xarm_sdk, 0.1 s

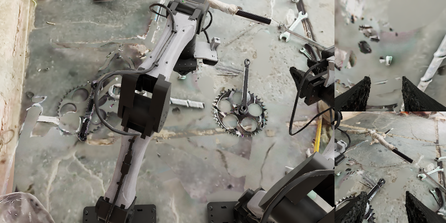R 340 -313 210, 85 37 -38, 39 -92 -1, 50. L 433 -23 71, -1 1 -100, -100 -1 1, 42. Camera -12 27 865, 35 0 -94, -3 -100 -2
right.set_servo_cartesian([339.6, -313.4, 210.5, -178.5, -67.9, 21.7])
right.set_gripper_position(450)
left.set_servo_cartesian([433.0, -23.1, 70.8, 179.6, 0.6, -89.7])
left.set_gripper_position(377)

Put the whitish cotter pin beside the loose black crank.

right.set_servo_cartesian([339.6, -313.4, 210.5, -178.2, -67.8, 21.4])
right.set_gripper_position(456)
left.set_servo_cartesian([433.6, -23.2, 69.2, 179.8, 0.4, -89.8])
left.set_gripper_position(382)
